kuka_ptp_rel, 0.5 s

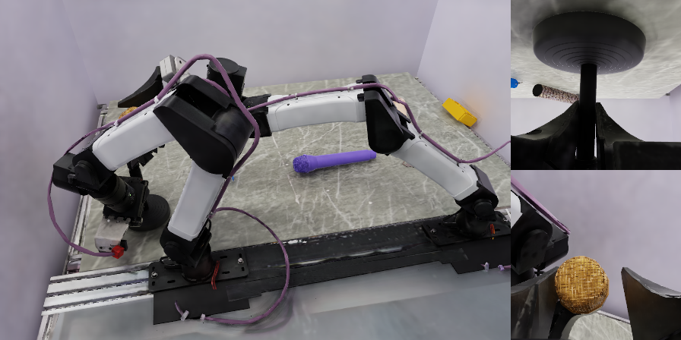R joints 71 146 132 26 -27 -22, 170 403 282, -15 97 20, 88 4 46, 66. L joints 62 68 33 -49 29 -104, 188 416 67, 47 -15 -87, 29 96 -1, 17. Camera -489 273 687, 75 -13 -65, -18 -98 -1

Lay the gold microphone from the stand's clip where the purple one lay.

R: GRIP(66.1)
L: GRIP(0.0)
